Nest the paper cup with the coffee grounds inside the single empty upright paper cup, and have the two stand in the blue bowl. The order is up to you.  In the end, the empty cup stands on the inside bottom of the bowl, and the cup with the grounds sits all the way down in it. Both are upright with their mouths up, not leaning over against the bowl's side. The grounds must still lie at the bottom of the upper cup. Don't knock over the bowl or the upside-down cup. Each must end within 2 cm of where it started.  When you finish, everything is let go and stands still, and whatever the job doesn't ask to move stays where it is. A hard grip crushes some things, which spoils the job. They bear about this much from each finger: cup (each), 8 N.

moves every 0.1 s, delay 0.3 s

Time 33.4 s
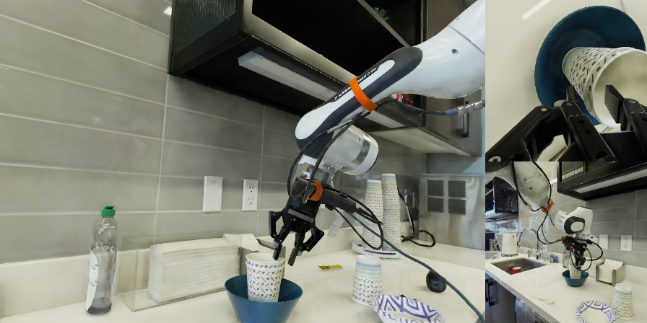C496 R525544418470595496406469489030e610442328

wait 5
R502492499
R503485499
R508470498
R513458497
R525455490500500499540
R536458484501500498540
R534471484501501498540
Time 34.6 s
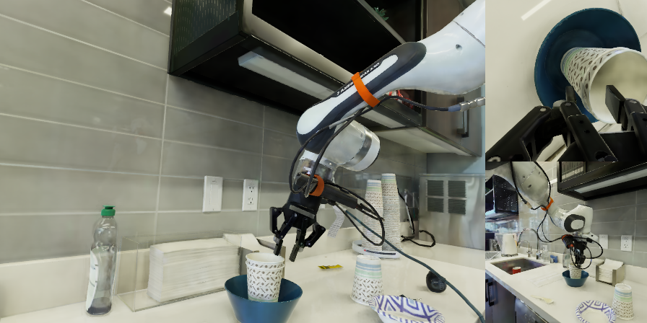C496 R525542417469595496406469488032e611441327

R529485486501501497540
R521495488501500497534
R517500492501500497526
R514501494501500497518
R512501497501500497510
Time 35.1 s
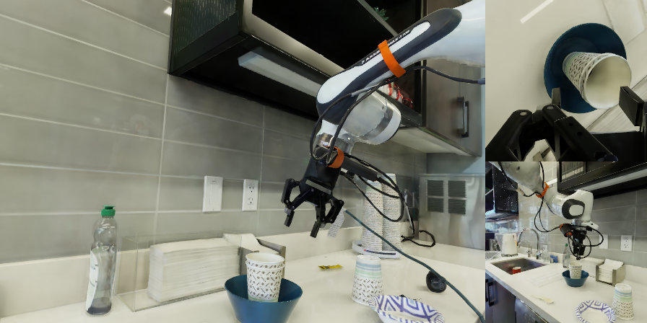C496 R533527413467594495406467489062e620436319

R510501499502500497500
R509501501502500497500
R508501501
R507501502
R507501502
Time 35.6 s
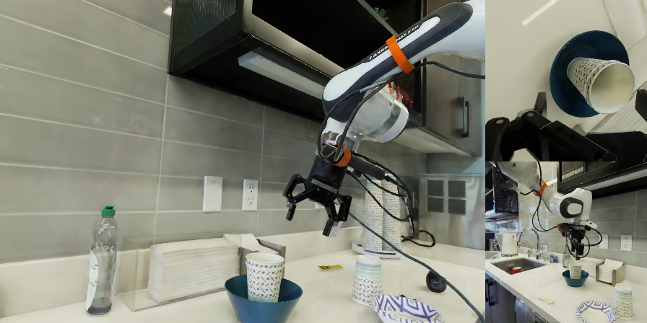C496 R536526411468595495406468489084e622435317

R505501501
R503500501
hold
hold
R498500500
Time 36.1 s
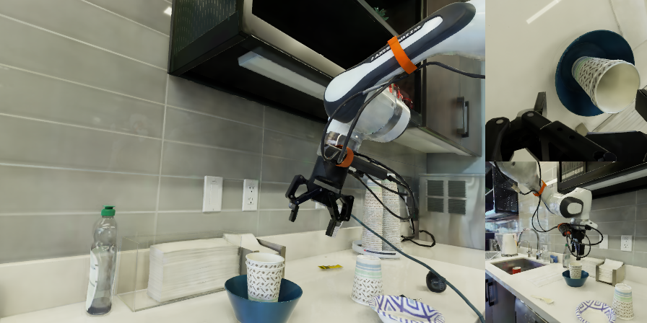C496 R538527411470595496406470488084e622435317

R498501500
hold
hold
hold
hold
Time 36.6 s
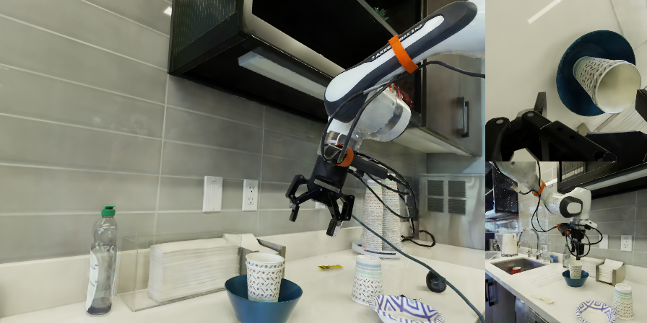C496 R538527411470595496405470488084e622434316

hold
hold
hold
hold
hold
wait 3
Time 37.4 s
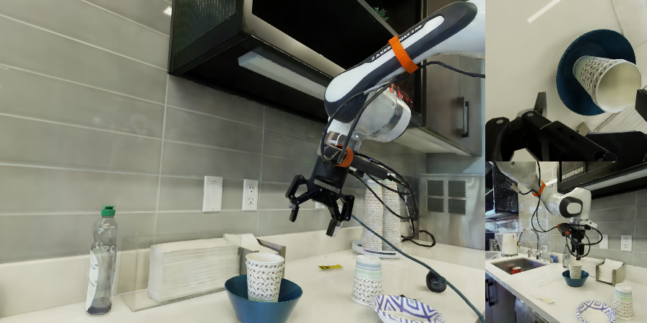C496 R538527411470595496405470488084e622434316

hold
hold
hold
hold
hold
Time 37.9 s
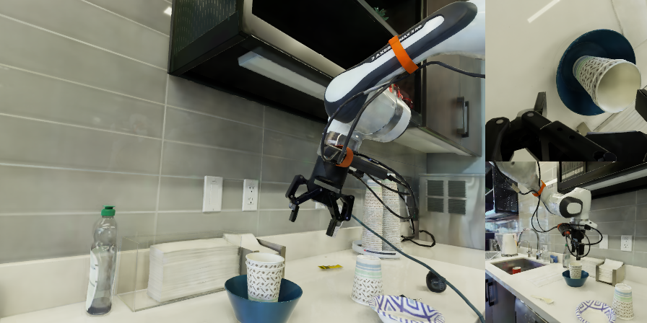C496 R538527411470595496405470488084e622434316

hold
hold
hold
hold
hold
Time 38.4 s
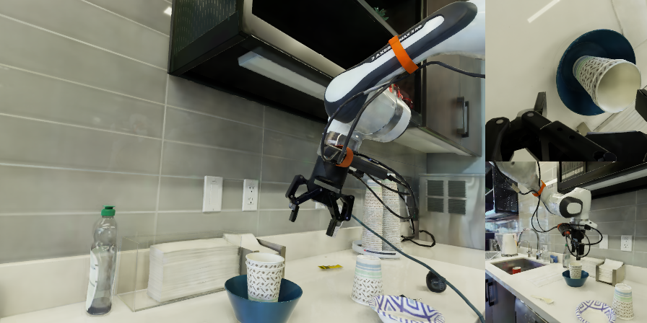C496 R538527411470595496405470488084e622434316

done
